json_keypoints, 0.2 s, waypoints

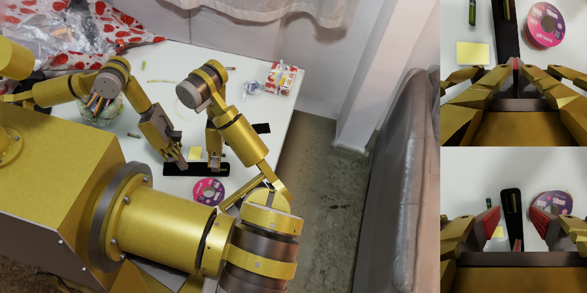R 386 -198 67, 0 0 -100, -98 -18 0, 49. L 358 -100 34, -12 -48 -87, -95 -18 24, 0. Camera -210 -411 1032, 55 19 -82, 32 -95 0
{"right": {"points": [385.9, -197.4, 186.9, 419.8, -191.3, 66.9, 351.9, -204.1, 66.9]}, "left": {"points": [373.2, -42.5, 138.8, 348.9, -101.6, 36.7, 368.0, -97.9, 32.0]}}

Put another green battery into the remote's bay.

{"right": {"points": [399.4, -185.3, 183.0, 434.4, -179.6, 63.0, 364.6, -192.4, 63.0]}, "left": {"points": [372.7, -42.4, 137.6, 348.2, -100.3, 34.9, 367.3, -96.6, 30.2]}}
